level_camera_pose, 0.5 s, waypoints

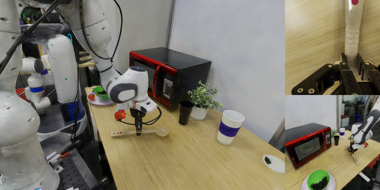R -13 564 588, 0 100 1, -6 -1 100, 20. Camera 596, 1 50 86, 100 -1 0
R497641397500600501494499600020

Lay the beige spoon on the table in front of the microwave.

R494643399501600500496500600000
